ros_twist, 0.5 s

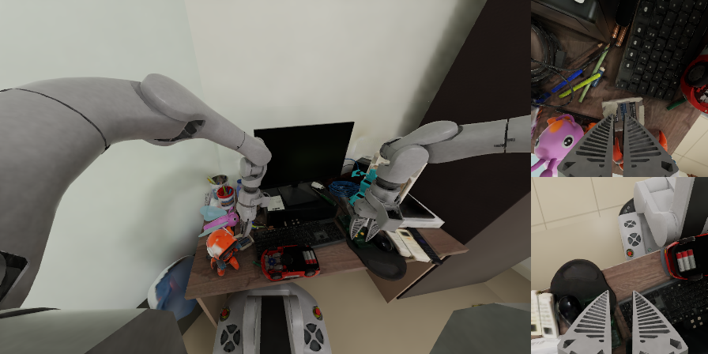R 230 -329 148, 0 0 -100, 20 98 0, 39. L 314 124 60, -11 18 -98, -88 -47 1, 16. Base. Camera -117 25 645, 84 0 -54, -1 -100 -1

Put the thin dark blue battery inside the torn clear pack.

right_twist: {linear: {x: 0.000, y: 0.000, z: 0.000}, angular: {x: 0.00, y: 0.00, z: 0.00}}
right_gripper: {position: 0.040}
left_twist: {linear: {x: 0.081, y: -0.066, z: -0.005}, angular: {x: -0.16, y: -0.05, z: -0.60}}
left_gripper: {position: 0.016}
cmd_vel: {linear: {x: 0.000, y: 0.000}, angular: {z: 0.000}}
